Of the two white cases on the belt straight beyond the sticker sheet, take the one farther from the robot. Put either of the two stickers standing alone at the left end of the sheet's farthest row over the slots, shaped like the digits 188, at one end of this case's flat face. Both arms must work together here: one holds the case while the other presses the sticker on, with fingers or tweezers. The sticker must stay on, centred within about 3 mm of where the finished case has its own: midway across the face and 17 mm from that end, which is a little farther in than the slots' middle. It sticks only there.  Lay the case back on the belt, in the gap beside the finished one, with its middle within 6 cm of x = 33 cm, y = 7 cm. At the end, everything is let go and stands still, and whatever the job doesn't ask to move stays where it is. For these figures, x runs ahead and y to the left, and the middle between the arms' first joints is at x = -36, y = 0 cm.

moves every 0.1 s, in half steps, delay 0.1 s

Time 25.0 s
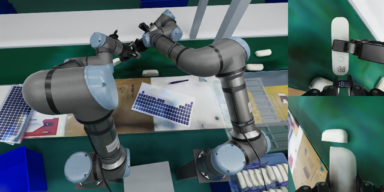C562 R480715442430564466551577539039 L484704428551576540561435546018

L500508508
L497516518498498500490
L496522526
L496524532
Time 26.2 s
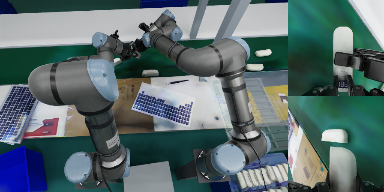C562 R480715442430564466551577539039 L484709434551576540560435547018

L506508504
L504506502
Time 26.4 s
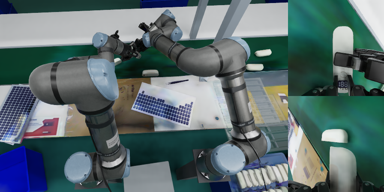C562 R480715442431564466551576539039 L484709434551576540560435547018

L502504502500498500514
L502502502500498500512
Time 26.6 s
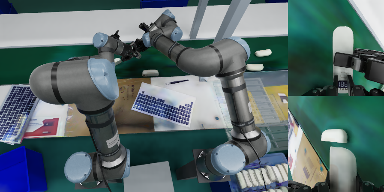C562 R480716442431564467551576539039 L484710434551576540560435547018

L502502500500498500512
L500502500500500500512
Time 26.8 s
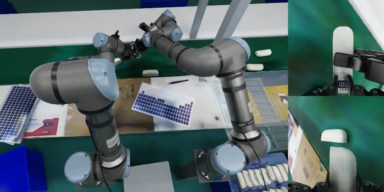C562 R480715442431564467551576539039 L484710434551576540560435547024

R496500498 L502502498500500500505
hold
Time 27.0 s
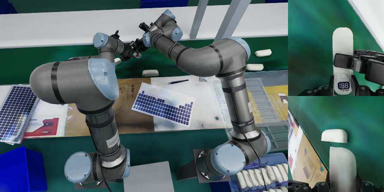C562 R480715442430564467551576539039 L484710435551576540560435547030

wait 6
L496492494
L491484489
L483474485
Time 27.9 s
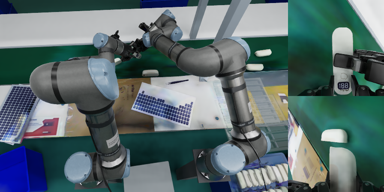C562 R480715442431564466551577539039 L484710434551576540560435547030

L479466483
L477464483
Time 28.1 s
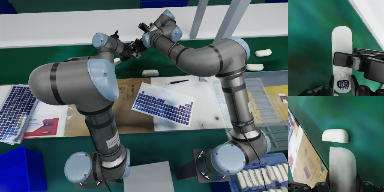C562 R479715441430563466551577539039 L483708433551576540560435547030

L483472487
L489482491
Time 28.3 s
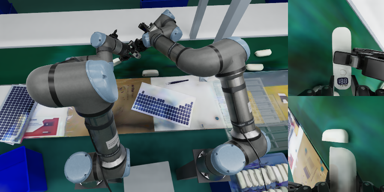C562 R479715441430563466551577539039 L482706432551576540560435547030

L494488494
L496494498
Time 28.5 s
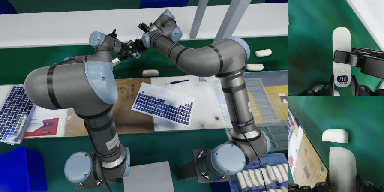C562 R479715441430563466551577539039 L481705432551576540560435547030

L498494498
L498496498
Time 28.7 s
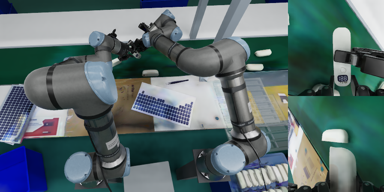C562 R480715442430564466551577539039 L481705432551576540560435547030

hold
hold
hold
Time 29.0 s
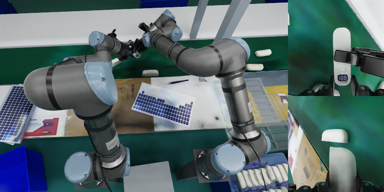C562 R480715442430564466551577539039 L481705432551576540560435547030

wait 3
R500510500509500489490 L490500495
R502520502515500479490 L481500489
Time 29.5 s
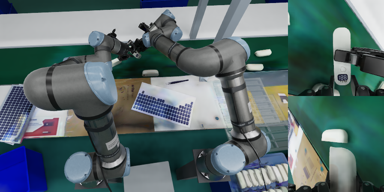C562 R480716442431564467551576539039 L481705431551576540560435547030

R502524502520500475490 L477500487
R502524502526500468490 L469500482
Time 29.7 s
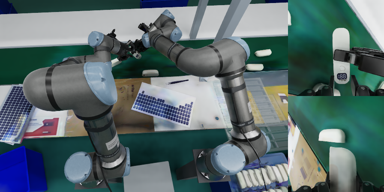C562 R480718442434568469555572542039 L480705431551576540560435547030

R502526502528500464490 L465500480
R502524500526500466490 L467500482
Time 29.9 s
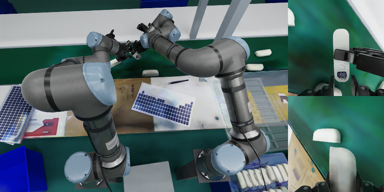C562 R480719442439574472560566546039 L478705430551576540560435547030

R502526502528500464490 L465500480
R502528502530500462490 L463500480
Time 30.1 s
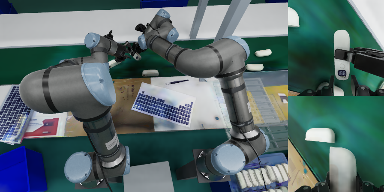C562 R480721442445580477564559549039 L476705428551576540560435547030

R502524502528500466490 L467500482
R504526502528500464490 L465500480
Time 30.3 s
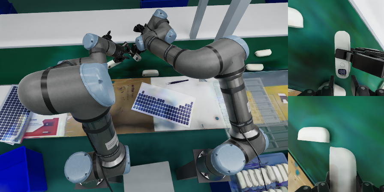C562 R480723442451586482569550553039 L474705427551576540560435547030

R504526502530500464490 L463500480
R504524502528500466490 L467500480
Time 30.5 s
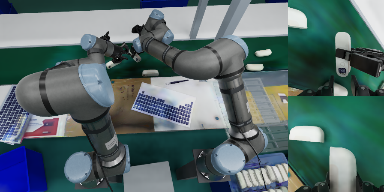C562 R481725442458590487572542555039 L472705426551576540560435547030

R504526502528500464490 L465500480
R504526502530500462490 L463500478
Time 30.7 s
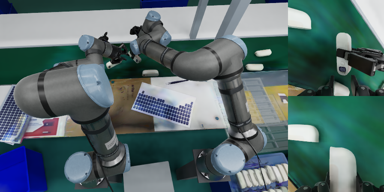C562 R481727443465593492575533558039 L469705425551576540560435547030

R502524502528500466490 L467500480
R502524502528500464490 L465500480
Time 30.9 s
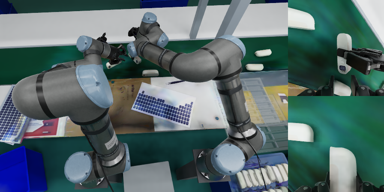C562 R481729443473596498577523559039 L467705424551576540560435547030

R502526502530500464490 L463500480
R502522502528500466490 L467500482
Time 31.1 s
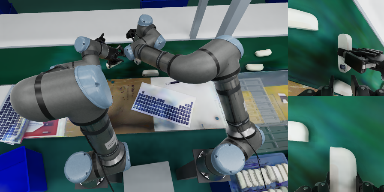C562 R481731443480598504579514560039 L465705422551576540560435547030

R502526500520500475490 L475500486
R502530500513500485490 L485500491
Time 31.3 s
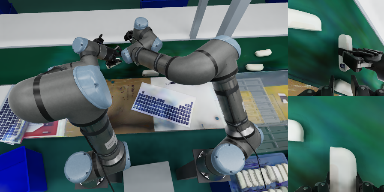C562 R482733443487599509579505561039 L463705421551576540560435547030

R500536500506500492490 L492500496
R500534500 L496500498
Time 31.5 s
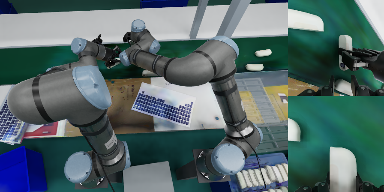C562 R482734443489599512579501561039 L462705421551576540560435547030

R500532498
R500526498
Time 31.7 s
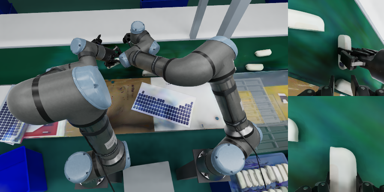C562 R482736443490599512579500561039 L462705421551576540560435547030

R500516498
R500512498
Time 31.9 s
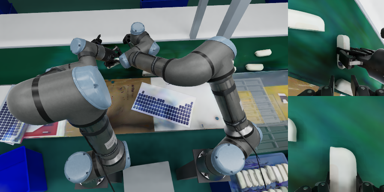C562 R482738443490599512579500561039 L462705421551576540560435547030

R500508498500500500519
R500506498500500500519
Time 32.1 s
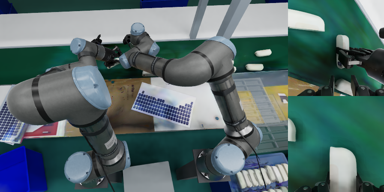C562 R482738443490599512579500561039 L462705421551576540560435547030

R500504498500500500519
R500502498500500498519
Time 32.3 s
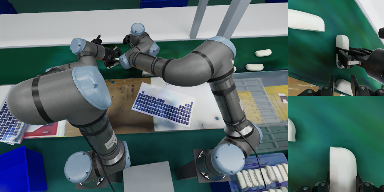C562 R482738443490599512579500561041 L462705421551576540560435547030

R500502498500500498517
hold
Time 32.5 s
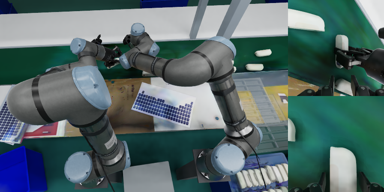C562 R482738443490599513579500561058 L462704421551576540560435547030

hold
hold
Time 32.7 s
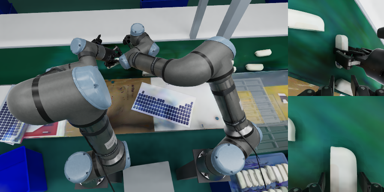C562 R482739443491599513579500561058 L462704421551576540560435547030

hold
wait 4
R500488500500500502529 L500490500500500500540
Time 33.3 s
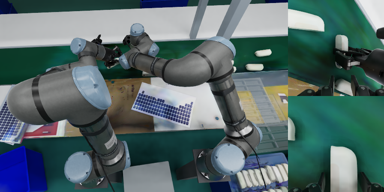C562 R482739443491599512579500561058 L462704421551576540560435547030

R500476500500500502529 L500478500500500500540
R500464500500500502529 L500466500500500500540
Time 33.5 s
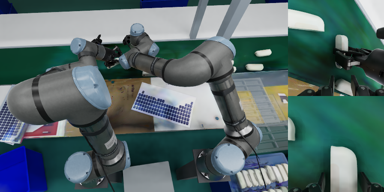C562 R482739443491599512579500561058 L462704421551576540560435547030

R500452502500500500529 L500456500500500500540
R500444502502500500517 L500452500500500500540
